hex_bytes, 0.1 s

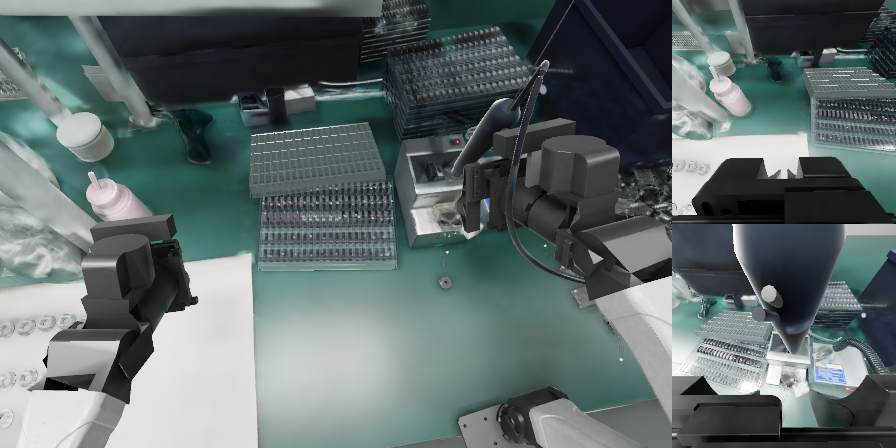R 233 542 284, -22 64 74, 96 2 27, 74. L -249 604 173, -10 71 69, 99 1 13, 9. Camera 788, 0 91 41, 100 0 0

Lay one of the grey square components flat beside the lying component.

8008008008008008000008348878837DF7E8815DD2
